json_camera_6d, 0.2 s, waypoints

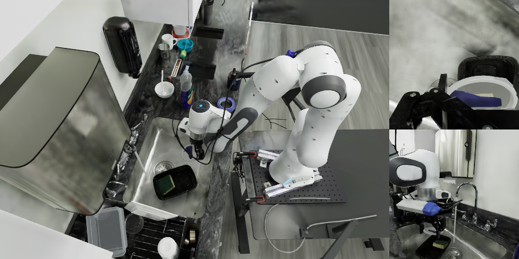R 5 112 1153, -6 58 81, 31 78 -54, 82. Camera 1081, 0 -56 -83
{"arm": {"position": [0.005, 0.112, 1.153], "rotation": [0.948, -0.222, 0.229, 0.314, 0.780, -0.541], "gripper": 0.082}}

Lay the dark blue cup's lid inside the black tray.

{"arm": {"position": [-0.017, 0.153, 1.165], "rotation": [0.947, -0.220, 0.235, 0.315, 0.785, -0.533], "gripper": 0.043}}
